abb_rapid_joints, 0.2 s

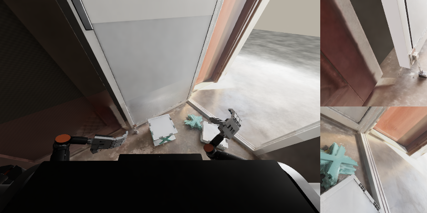R joints 114 -88 22 34 -66 -105 -12, 562 -492 352, 70 14 -70, -14 99 5, 141, tips -102 -34 149, -164 -201 127, -135 -219 125, -105 -237 123. L joints -80 -74 -124 85 -70 -108 -2, 457 440 245, 88 27 -38, 26 -96 -7, 144, tips -104 35 147, -157 205 127, -127 221 126, -94 234 127. Torso joints 53. Base. Camera 130 -2 999, 66 0 -75, 0 -100 -1
T_ROB_R: MoveAbsJ [113.9,-87.8,22.4,34.5,-65.9,-105.2,-12.5], vmax, fine, tool0;
T_ROB_R: g_MoveTo 141.5;
T_ROB_R: Set_thumb [-101.6,-33.7,149.5];
T_ROB_R: Set_index [-164.1,-200.8,127.1];
T_ROB_R: Set_middle [-134.6,-218.7,124.8];
T_ROB_R: Set_ring [-105.4,-237.0,122.9];
T_ROB_L: MoveAbsJ [-79.8,-74.5,-123.9,85.1,-70.2,-108.3,-2.2], vmax, fine, tool0;
T_ROB_L: g_MoveTo 144.4;
T_ROB_L: Set_thumb [-104.4,35.5,147.0];
T_ROB_L: Set_index [-157.0,204.8,126.9];
T_ROB_L: Set_middle [-126.8,221.4,126.2];
T_ROB_L: Set_ring [-94.5,234.3,127.0];
Set_torso [52.6];
Set_base [0.0,0.0,0.0];

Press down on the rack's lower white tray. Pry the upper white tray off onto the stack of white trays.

T_ROB_R: MoveAbsJ [113.9,-87.8,22.5,34.6,-65.9,-105.2,-12.5], vmax, fine, tool0;
T_ROB_R: Set_thumb [-101.7,-33.7,149.5];
T_ROB_R: Set_middle [-134.7,-218.8,124.8];
T_ROB_L: g_MoveTo 144.5;
T_ROB_L: Set_thumb [-104.5,35.5,147.0];
T_ROB_L: Set_ring [-94.7,234.7,126.8];
Set_torso [38.1];
Set_base [-0.1,-0.1,0.0];
